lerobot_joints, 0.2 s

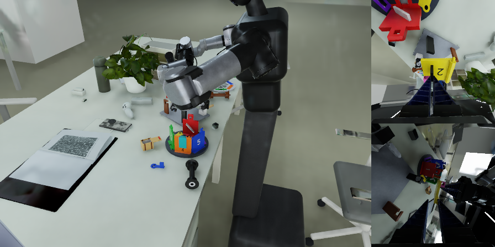R joints -44 -50 36 -65 -125 82 67, 359 -116 193, -23 85 -47, -30 40 86, 26. L joints -58 56 -63 -113 81 45 -65, 329 -25 190, 7 -62 -78, 100 4 5, 7. Camera -52 1177 834, 25 -80 -54, -96 -29 0
{"right_j1.pos": -43.5, "right_j2.pos": -50.5, "right_j3.pos": 36.5, "right_j4.pos": -65.0, "right_j5.pos": -125.2, "right_j6.pos": 81.9, "right_j7.pos": 67.0, "right_grip.pos": 25, "left_j1.pos": -58.5, "left_j2.pos": 56.1, "left_j3.pos": -62.6, "left_j4.pos": -113.4, "left_j5.pos": 81.3, "left_j6.pos": 44.6, "left_j7.pos": -64.8, "left_grip.pos": 7}

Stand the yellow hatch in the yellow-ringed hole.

{"right_j1.pos": -46.5, "right_j2.pos": -47.3, "right_j3.pos": 38.7, "right_j4.pos": -59.5, "right_j5.pos": -127.7, "right_j6.pos": 84.6, "right_j7.pos": 76.1, "right_grip.pos": 25, "left_j1.pos": -58.5, "left_j2.pos": 56.1, "left_j3.pos": -62.6, "left_j4.pos": -113.4, "left_j5.pos": 81.3, "left_j6.pos": 44.6, "left_j7.pos": -64.8, "left_grip.pos": 0}
